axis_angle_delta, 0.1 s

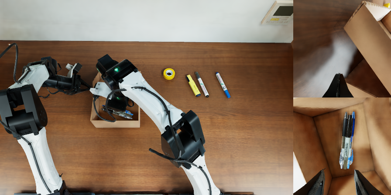R 345 79 122, 1 20 -98, 97 -24 -4, 38. L 467 230 33, 12 -78 -61, -7 -62 78, 0. Camera 44 -31 835, 43 0 -90, 1 -100 1

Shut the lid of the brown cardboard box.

right position: -2.1 -0.5 3.7; rotation: 0.32 -0.32 0.89 9.6; gripper: 3.9
left position: -0.2 -1.5 0.1; rotation: -0.71 0.23 0.67 0.4
